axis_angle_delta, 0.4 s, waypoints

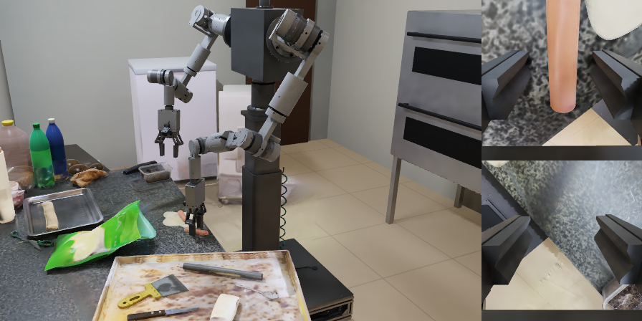R 410 -213 219, 8 10 -99, 77 -64 0, 54. L 402 142 18, 1 -1 -100, -71 -71 0, 50. Base. Camera 863 1676 890, -37 -86 -34, -92 39 0

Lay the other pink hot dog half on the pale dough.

right position: 0.0 0.0 0.0; rotation: -0.21 0.38 -0.90 0.1; gripper: 5.5
left position: -0.3 0.1 -0.4; rotation: -0.24 0.57 0.79 0.1; gripper: 4.1
base: 0.0 0.0 0.0
